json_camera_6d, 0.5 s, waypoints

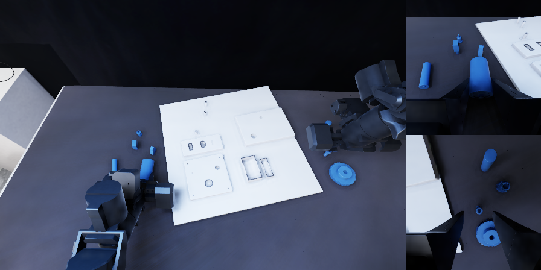R 340 30 533, 4 34 94, 100 0 -5, 43. L -156 110 547, 5 -44 90, 100 1 -5, 29. Camera 538, -4 -53 -85
{"right": {"position": [0.340, 0.030, 0.533], "rotation": [0.020, -0.941, 0.338, 0.999, 0.005, -0.047], "gripper": 0.043}, "left": {"position": [-0.156, 0.110, 0.547], "rotation": [-0.012, -0.898, -0.440, 0.999, 0.013, -0.052], "gripper": 0.029}}

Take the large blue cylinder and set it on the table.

{"right": {"position": [0.340, 0.030, 0.533], "rotation": [0.020, -0.941, 0.338, 0.999, 0.005, -0.047], "gripper": 0.043}, "left": {"position": [-0.157, 0.110, 0.547], "rotation": [-0.010, -0.899, -0.437, 0.999, 0.011, -0.047], "gripper": 0.019}}
